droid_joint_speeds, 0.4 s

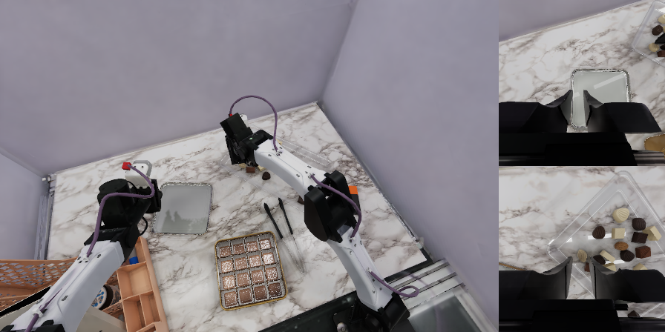R joints 20 146 131 -39 14 18, 583 -136 54, 62 -3 -78, -7 -100 -1, 35. L joints -14 113 72 9 6 4, 516 169 97, 80 -29 -53, -35 -94 0, 26. Camera 125 -10 756, 50 -17 -85, -34 -94 -1

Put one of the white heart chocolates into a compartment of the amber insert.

[0.00, 0.00, 0.01, -0.02, 0.00, 0.00, 0.61, 0.00, 0.00, 0.00, 0.00, 0.00, 0.00, 0.70]
